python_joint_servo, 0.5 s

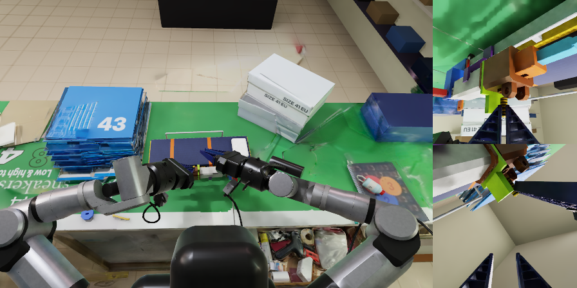R joints 82 -136 -93 -122 -156 -6 67, 471 -8 226, 53 80 -27, -61 58 53, 27. L joints -89 75 -55 -125 -102 -59 49, 435 36 174, 52 -45 -72, 66 75 1, 7. Camera -5 -1 922, 59 -6 -81, -4 -100 4
right.servo_j([1.439, -2.382, -1.631, -2.131, -2.730, -0.113, 1.175])
right.gripper.move(0.027)
left.servo_j([-1.558, 1.302, -0.952, -2.179, -1.777, -1.034, 0.854])
left.gripper.move(0.007)

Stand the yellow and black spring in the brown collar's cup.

right.gripper.move(0.026)
left.servo_j([-1.553, 1.308, -0.953, -2.180, -1.767, -1.028, 0.861])
left.gripper.move(0.000)
